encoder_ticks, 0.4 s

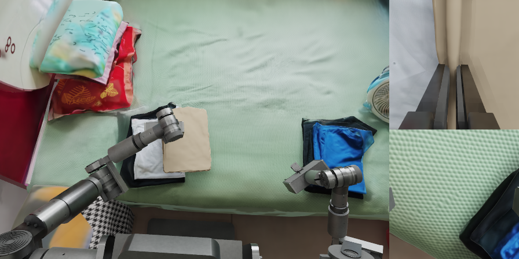R joints 118 -59 -88 -117 36 123 -24, 383 -430 89, 32 -1 -95, 58 -79 21, 80. L joints -131 -103 148 -82 -19 117 -70, 511 127 101, 13 13 -98, 14 -98 -11, 4. Camera 42 -40 1194, 43 3 -90, 6 -100 -1
3390,1378,1047,712,2457,3452,1773,80,554,871,3729,1110,1828,3383,1249,4

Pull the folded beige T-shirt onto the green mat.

3385,1379,1048,709,2458,3450,1774,80,537,853,3748,1144,1794,3359,1240,0
